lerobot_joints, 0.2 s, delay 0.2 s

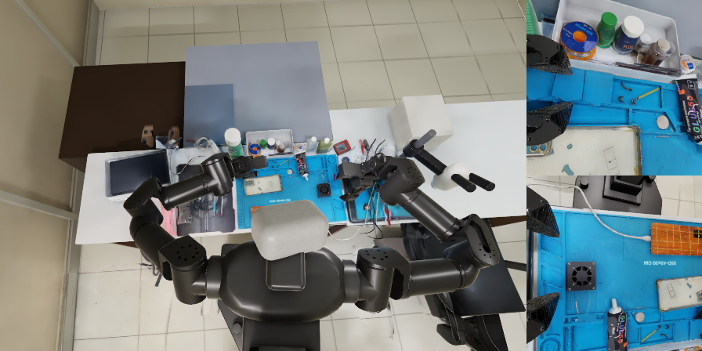R joints -38 -77 43 -129 -13 37 72, 346 -251 124, -4 34 -94, 99 11 0, 71. L joints -52 48 -69 -120 26 64 -18, 463 96 28, 37 -35 -86, -92 -25 -30, 36. Camera 13 52 1230, 32 0 -95, 3 -100 1
{"right_j1.pos": -37.7, "right_j2.pos": -77.3, "right_j3.pos": 43.4, "right_j4.pos": -129.2, "right_j5.pos": -12.9, "right_j6.pos": 36.7, "right_j7.pos": 72.4, "right_grip.pos": 77, "left_j1.pos": -51.6, "left_j2.pos": 48.2, "left_j3.pos": -69.0, "left_j4.pos": -120.2, "left_j5.pos": 26.2, "left_j6.pos": 63.8, "left_j7.pos": -18.3, "left_grip.pos": 39}

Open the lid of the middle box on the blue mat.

{"right_j1.pos": -37.7, "right_j2.pos": -77.3, "right_j3.pos": 43.4, "right_j4.pos": -129.2, "right_j5.pos": -12.9, "right_j6.pos": 36.7, "right_j7.pos": 72.4, "right_grip.pos": 77, "left_j1.pos": -55.2, "left_j2.pos": 47.8, "left_j3.pos": -68.4, "left_j4.pos": -119.2, "left_j5.pos": 26.4, "left_j6.pos": 64.6, "left_j7.pos": -21.1, "left_grip.pos": 39}
